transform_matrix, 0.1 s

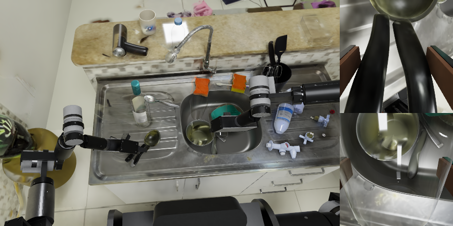R 401 -171 224, 26 22 -94, 6 -98 -21, 69. L 346 165 214, 15 -56 -82, -29 -81 50, 54. Camera 5 46 1108, 49 -2 -87, -7 -100 -2
right matrix: 0.965 0.056 0.256 0.401 -0.001 -0.976 0.218 -0.171 0.262 -0.211 -0.942 0.224; gripper: 0.069
left matrix: 0.946 -0.289 0.145 0.346 -0.163 -0.814 -0.557 0.165 0.279 0.504 -0.817 0.214; gripper: 0.054

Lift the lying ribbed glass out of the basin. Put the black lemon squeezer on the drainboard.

right matrix: 0.889 0.336 0.312 0.396 0.229 -0.915 0.333 -0.149 0.398 -0.225 -0.890 0.232; gripper: 0.028
left matrix: 0.947 -0.284 0.149 0.347 -0.157 -0.816 -0.557 0.226 0.280 0.504 -0.817 0.214; gripper: 0.013
